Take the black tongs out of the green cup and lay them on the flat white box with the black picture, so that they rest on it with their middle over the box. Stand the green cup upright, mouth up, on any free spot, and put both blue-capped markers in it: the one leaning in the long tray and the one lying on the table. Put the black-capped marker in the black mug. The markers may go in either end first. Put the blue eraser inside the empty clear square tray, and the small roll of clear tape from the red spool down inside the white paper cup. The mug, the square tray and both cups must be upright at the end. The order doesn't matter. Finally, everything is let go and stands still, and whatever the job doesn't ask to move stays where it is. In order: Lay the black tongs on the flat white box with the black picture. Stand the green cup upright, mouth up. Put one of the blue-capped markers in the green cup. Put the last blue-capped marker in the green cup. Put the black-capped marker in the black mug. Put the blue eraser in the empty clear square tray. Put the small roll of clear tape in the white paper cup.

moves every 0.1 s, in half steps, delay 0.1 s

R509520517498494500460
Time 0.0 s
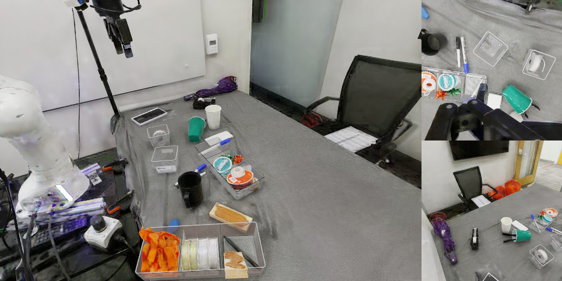C535 R435540435503600502440500580084e334485367

R517538534498490498460
R534572568495476497460
R550598596491464495460
R561616616489452495464
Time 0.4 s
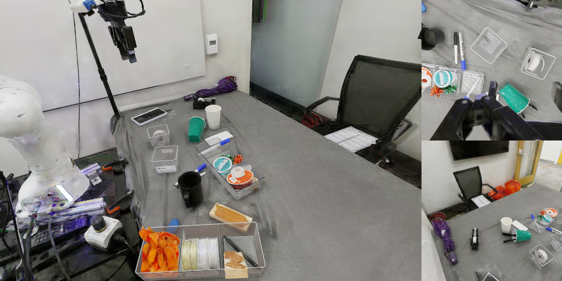C535 R438547442504600501434502575055e339483370

R571624625485444496473
R575626631483436494482
R580626634483434494491
R580622638483432494500
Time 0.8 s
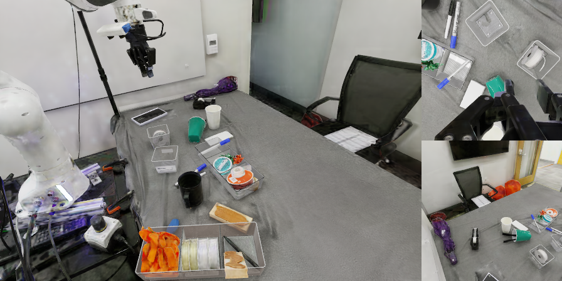C535 R446566459508600496415509552027e355477381

R583618640485434494500
R583622640485436496500
R583624640485438496500
R580632638487446496500
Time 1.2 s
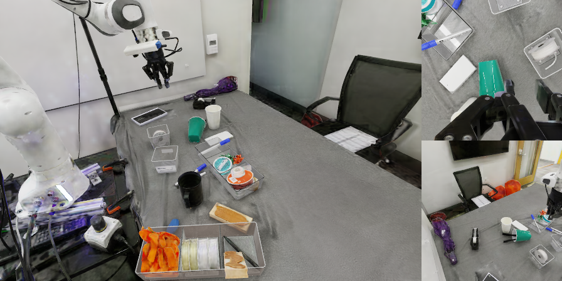C535 R455585477513599492404515522028e374476397

R580636636490450497500
R576644633492462497500
R575648629496474499500
R570654621498484498500
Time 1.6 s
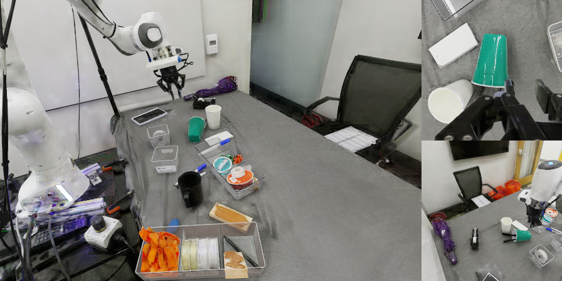C535 R463605493516598490401516501028e392484414

R569656615500492500500
R563640598
R557624585
R548596570
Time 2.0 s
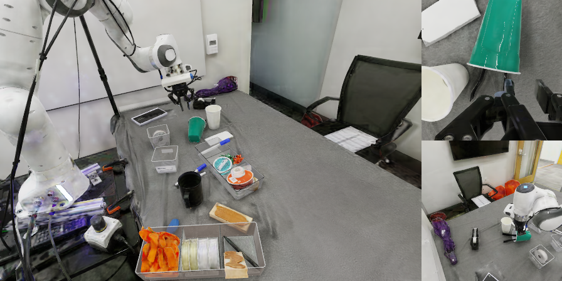C535 R469627506515598489401514496028e405496428

R541574559501502494500
R533544544501502494500
R527520531501502494500
R523504523503502493500
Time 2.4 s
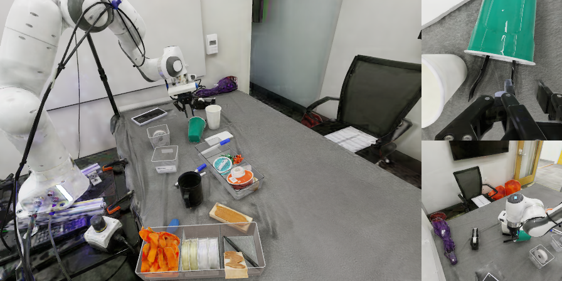C535 R471637511515598489401514496028e411504435

R520496515503502493500
R518496514501502494500
R516496512501502494500
R512498510
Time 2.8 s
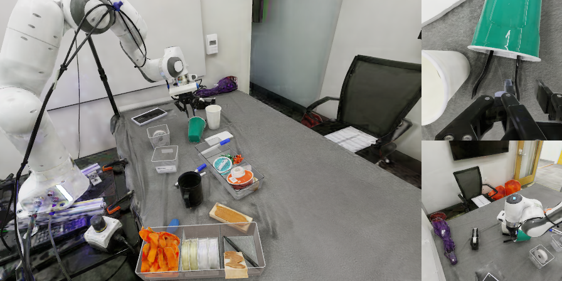C535 R473636512516598490401516496028e411505435

R507502507
R505504503
R502504502
hold
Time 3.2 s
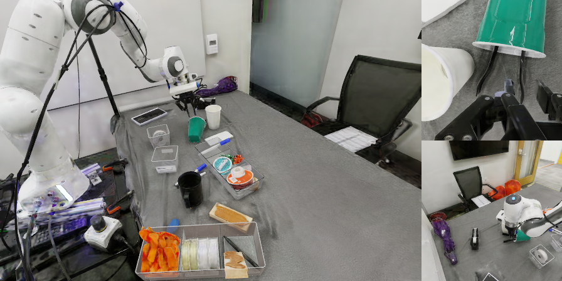C535 R474637513517598490402517497028e411506436

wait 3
R497520496501500504500
R495542493501500508500
R497560490501500510500
R499572490504500512500
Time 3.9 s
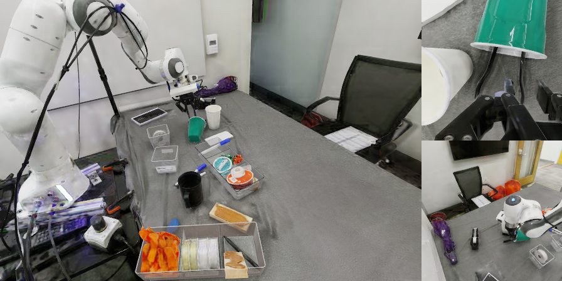C535 R473641512516598489401516497028e412508437

R501562492503500510500
R501546496503500508500
R502532500503498508500
R502524502503498506500
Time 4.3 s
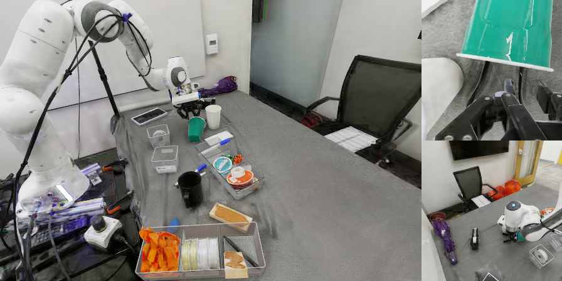C535 R474649511514598490401514498028e415512438

R502522502
R502522500
R504522499
R504520499
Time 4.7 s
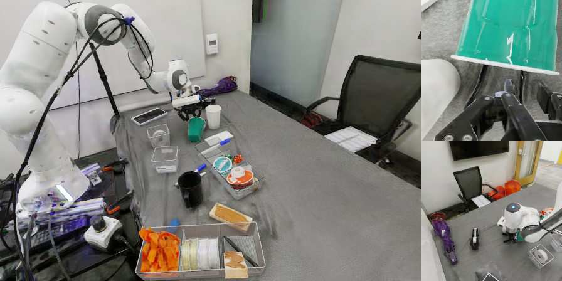C535 R474652511513599490401513498028e416514439

R504514499
R502508500
hold
hold
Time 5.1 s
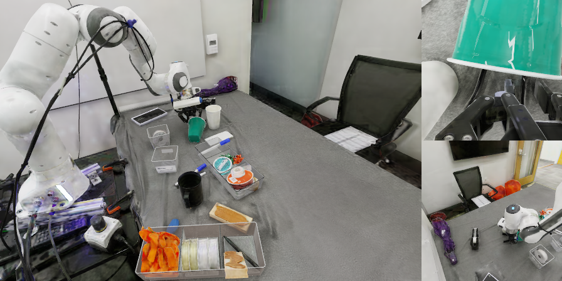C535 R474654511513599490401513498028e416515440

hold
hold
R500500500501498504472
R500500500501498504472
R496500503501500504474
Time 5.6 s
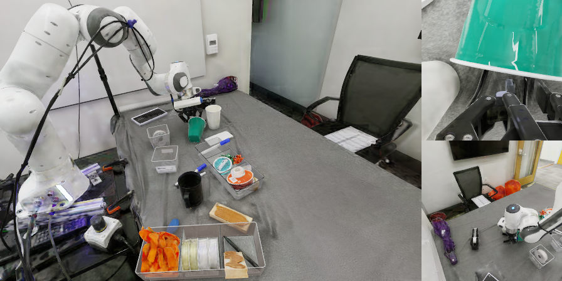C535 R475654510513599490401513497017e417516439

R496500503500500502483
R494500503500500502492
R496500501500500502495
R498500500500500500495
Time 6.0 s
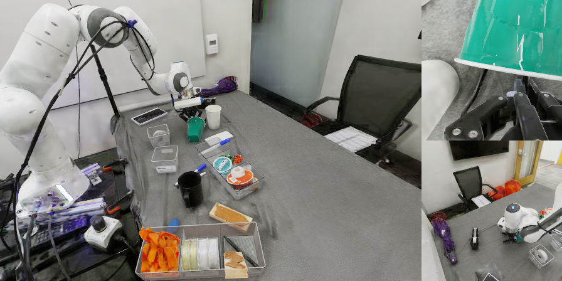C535 R474654511512599491401512497005e417516439

R500500498500500500495
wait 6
R502482514
R504466530
R510454557
R513446573
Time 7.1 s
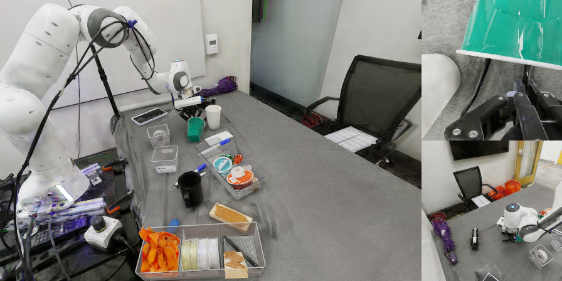C535 R475651514512599492401512497005e417516440

R515450589
R516462599
R511470604
R505474608
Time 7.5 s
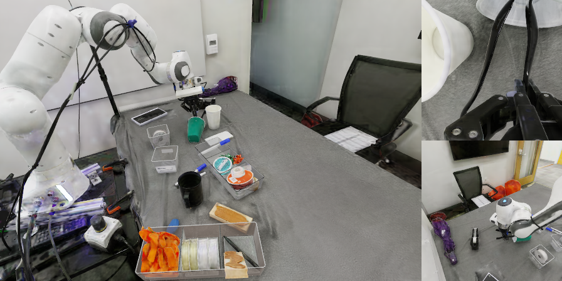C535 R477643527512599493401512497005e416519443

R458482603
R411488598
R365496584496514503495
R339498572496528503495
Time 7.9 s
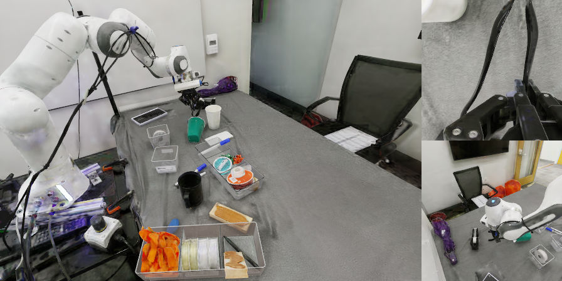C535 R467641541511599493401511496005e412524449

R329498559499544504495
R329498549499552506495
R329500537499560508495
R328500529499564508495
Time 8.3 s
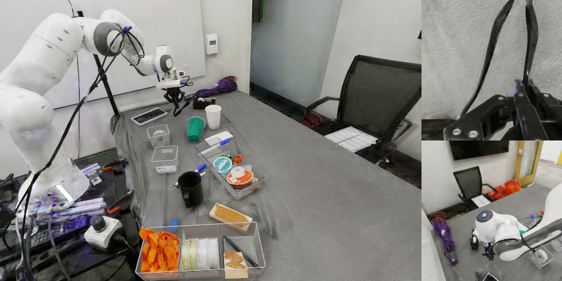C535 R441642553505600493402506518005e403524454

R330498524499564508495
R329496523499562506495
R349492518499554504495
R367490515498546502495
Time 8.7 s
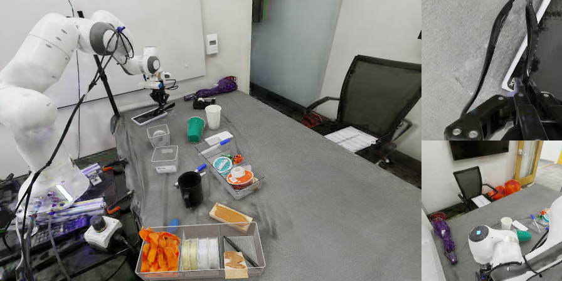C535 R415644559497600494411500545005e396524458

R404488508500536500495
R432488504500526500495
R465488495500518498495
R484488490500512498495
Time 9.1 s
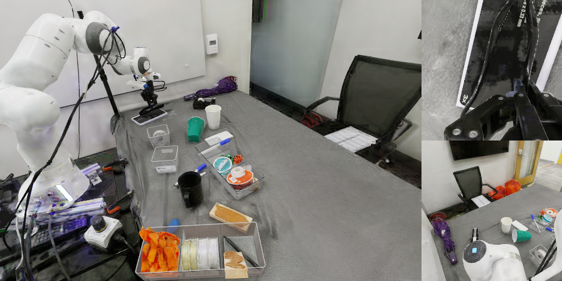C535 R402644562495600494417499555005e391524460

R494488489500510498495
R496488488499508496495
R496488488499508496495
R498488488499506496495
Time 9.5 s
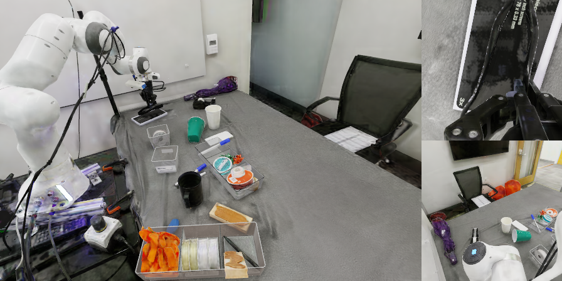C535 R401643562494600494418499557005e390524460

R498490488
R499492490
R499496492
R499498496
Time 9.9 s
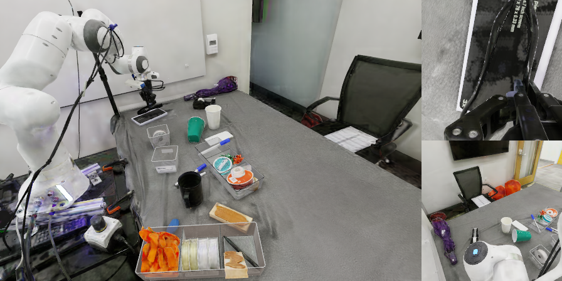C535 R401642561495600494419500559005e390522459

hold
hold
hold
R501502504
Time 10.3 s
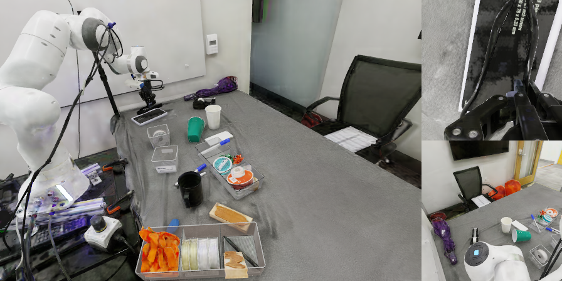C535 R401642560496600494419500559005e389522459

R499502504
R499502504
R499502504
R499502504
R501502504
R501502504
hold
R501502504
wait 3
R499520504
R499540504
R499548504
R498550502
R501544504
R503536506
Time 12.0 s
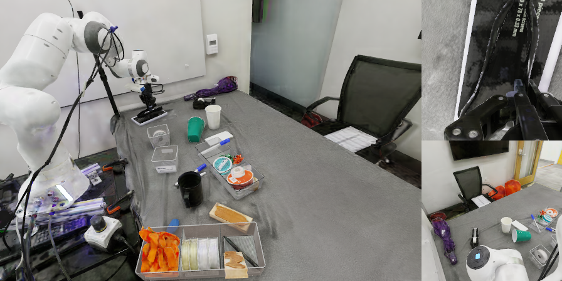C535 R400649560495600494419500559005e390524460

R503522506
R505512505
R505504505500500498523
R505502505500500498523
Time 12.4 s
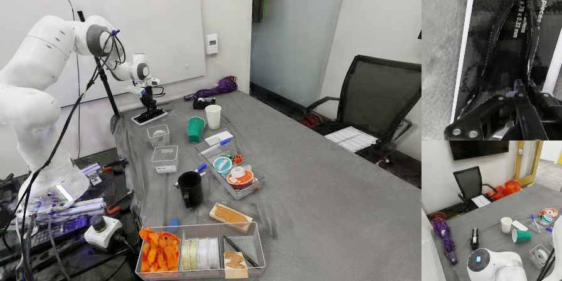C535 R400651560495600494419499559006e390526461

R505502503500500498522
R504504501500500498513
R502504500500500498505
hold
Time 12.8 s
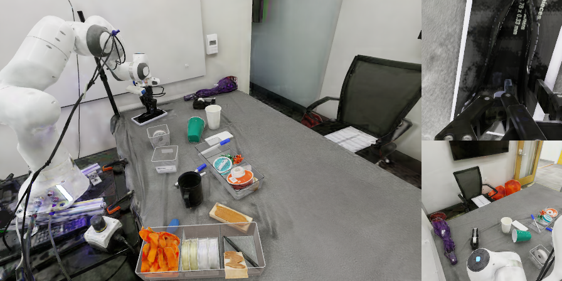C535 R401651561495600494419500559028e390526461

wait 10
R502476500
R502452502
R521424489494494503500
R538402470487488506500
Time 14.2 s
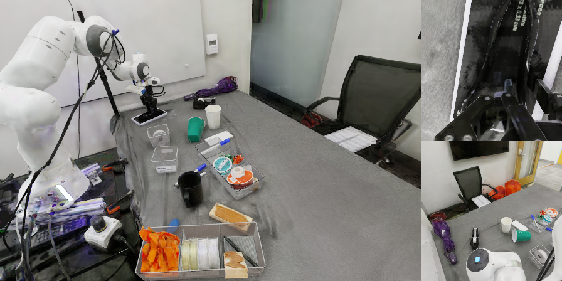C535 R402649562496600495419500559028e390526461

R575408433475478510508
R608422406468470515508
R627444387464466517506
R634464380462464520500
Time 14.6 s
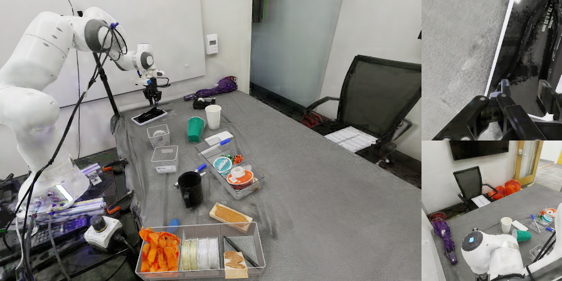C535 R416637553495598482414505550036e394523458

R632476380463462522500
R629484386461462522500
R628490393463462522500
R627496397463462522500
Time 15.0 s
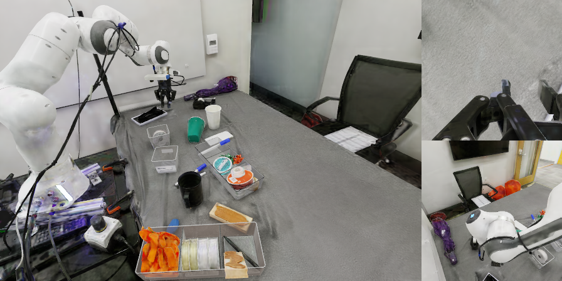C535 R438634534493592462406507534036e403526456

R627500401467464521500
R627500403469466521500
R613500415475472520500
R598500425478476517500
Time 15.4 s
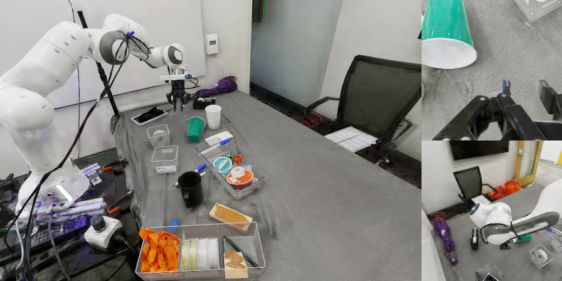C535 R458634518495584447402505518036e408535456

R571498447484482514500
R549496463488486514500
R523496480494490511500
R509494491495494511500
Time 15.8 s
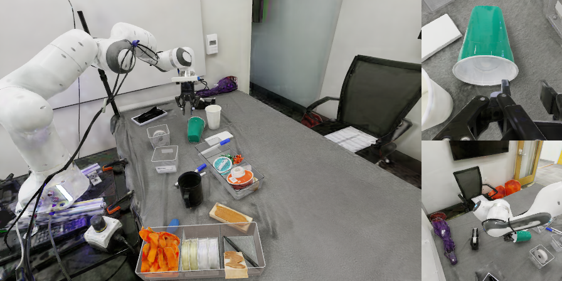C535 R469634511496581441401503512036e412541456

R501494494497496508500
R497492494497496508500
R497492494497496508500
R497492494497496508500
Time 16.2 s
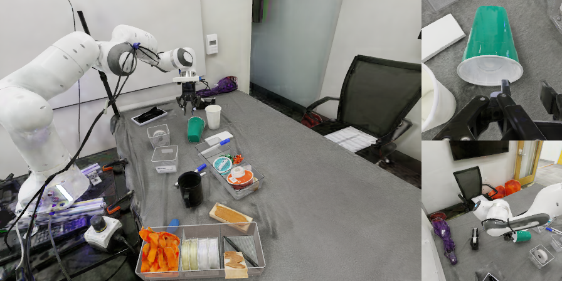C535 R469634511496580441401503511036e412543456

R497494496499498506500
hold
hold
hold
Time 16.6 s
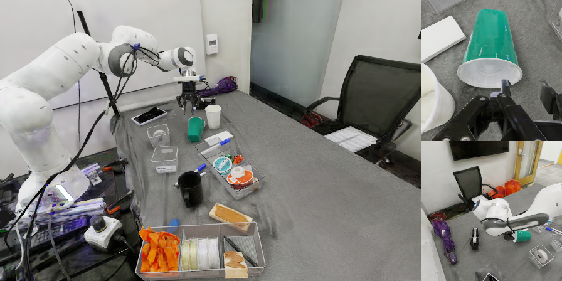C535 R469633510495579439400501509036e412544456

hold
hold
hold
hold
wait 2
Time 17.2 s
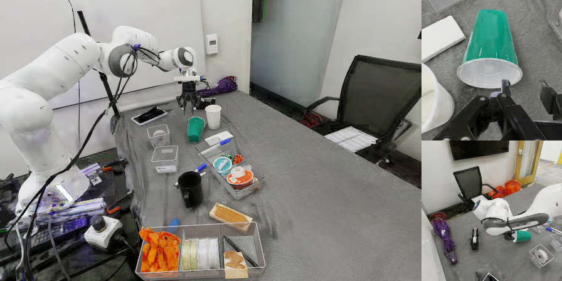C535 R469633510494580440400500510036e412544456

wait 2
R494516485
R490534471
R488548459
R487554451
R488540455
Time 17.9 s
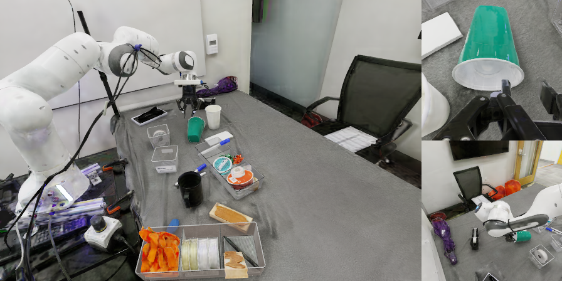C535 R468640507493579439400498509036e413543455

R486524462
R488514469
R490508473
R490508475
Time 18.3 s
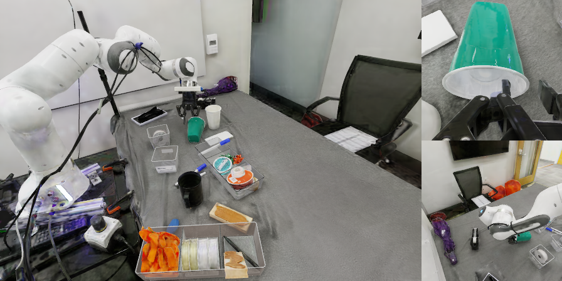C535 R467645503492579439400498509036e414540454

R493508477
R495504480
R496500484
R498496488
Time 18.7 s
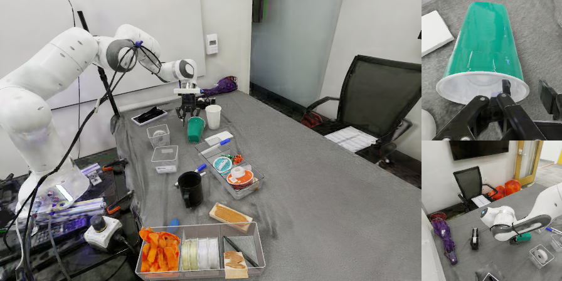C535 R467647501492579439400497510036e414539453

R499494490
R499494492
R499496492
R496496488
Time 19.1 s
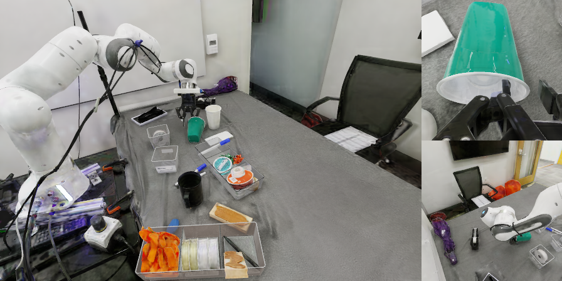C535 R467646502493580441401499510036e414537453

R494502485
R493506483
R496510486
R499510490
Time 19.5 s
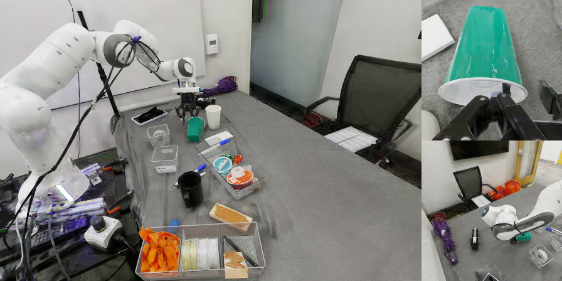C535 R466645501494580440401500510036e414534452

R500506498
hold
R503498504
R503498504
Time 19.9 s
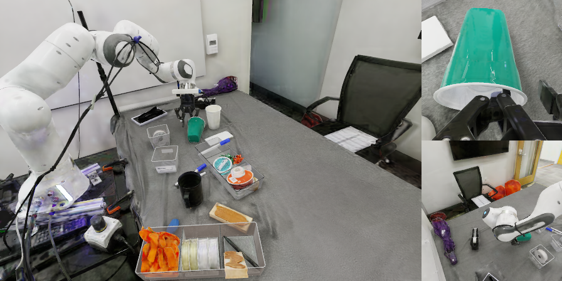C535 R466646500494580440400500510036e414534452

R503498504
R503500504
R503500504
R503500504
R503500504
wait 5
R500504500500500502464
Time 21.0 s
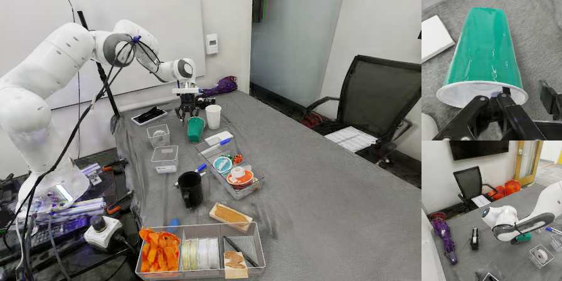C535 R467646500494580440401500510036e414534452

R500504500500500502464
R500504500500500502467
R500504500500500502476
R500502500500500502484
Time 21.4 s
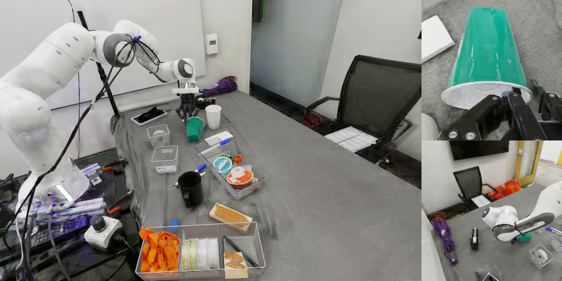C535 R467646500494580440401500510009e414534452

R498502500500500502491
R498502500500500502491
R498502500498500502491
hold
hold
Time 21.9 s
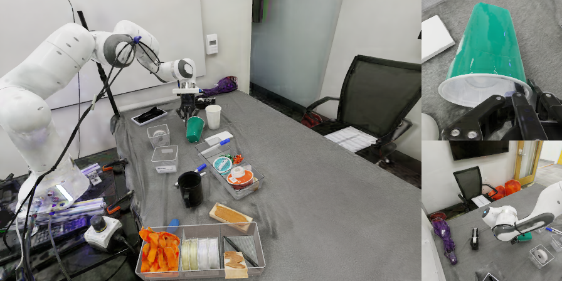C535 R467646500494580440401500510009e414535452

hold
hold
hold
hold
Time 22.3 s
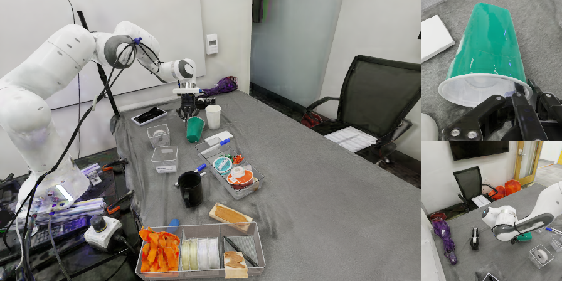C535 R467646500494579440401500510009e414535452

R497478508
R498458516
R488430518506498501491
R478410515510496501491
R471408508531490504491
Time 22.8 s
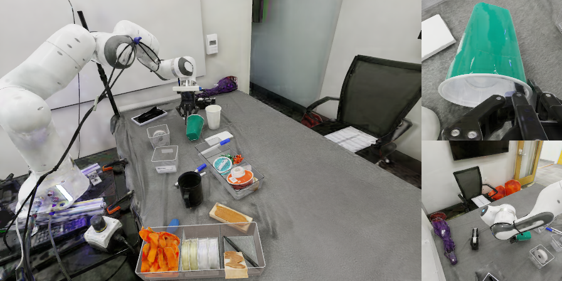C535 R467641504493581442400499509009e414532451

R465412497550486507491
R461424483568480510491
R457428466579478513491
R451434453583474512491
